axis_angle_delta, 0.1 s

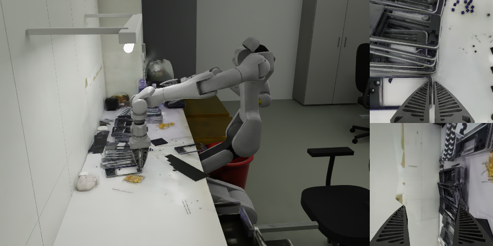R 444 -245 258, 93 1 -36, -36 -1 -93, 118. L 595 223 16, 2 -10 -100, -98 -20 0, 8. Camera 526 1787 808, -9 -93 -34, -100 10 0

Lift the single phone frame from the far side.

left position: 0.2 0.0 0.2; rotation: -0.06 -0.95 0.29 0.2; gripper: 0.0
